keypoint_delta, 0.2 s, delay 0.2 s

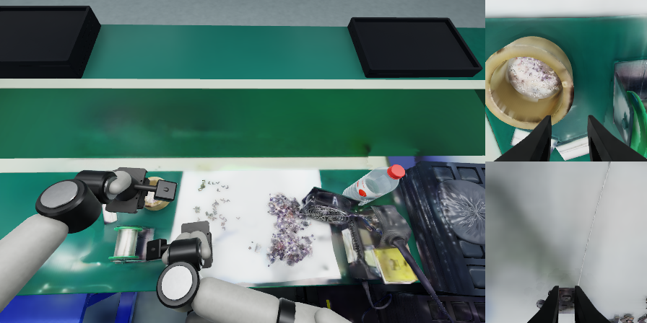R -94 629 42, 1 100 -2, -13 3 99, 11. L -247 565 155, 0 100 0, -5 0 -100, 26. Camera 666, 2 90 43, 100 -2 0

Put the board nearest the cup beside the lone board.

R489511502498500508500499499 L500500500500500505500500496
